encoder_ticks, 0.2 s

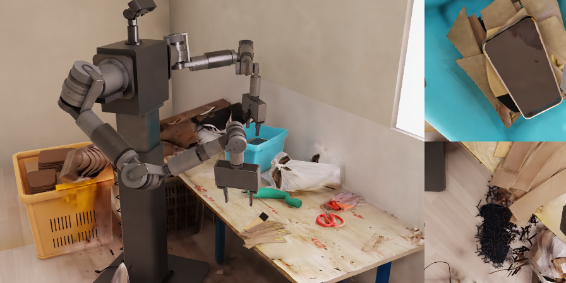R joints 149 -75 -112 -66 47 114 -69, 524 -243 160, -1 26 -97, 100 4 0, 80. L joints -6 49 15 -115 -91 85 62, 400 376 217, -6 11 -99, -71 69 12, 80. Camera 947 -1675 927, -32 88 -34, 94 34 0
3746,1191,769,1299,2579,3347,1259,80,1982,2600,2216,745,1014,3019,2753,80

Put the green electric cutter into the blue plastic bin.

3746,1191,769,1299,2579,3347,1259,80,1983,2638,2218,774,1019,3000,2782,80
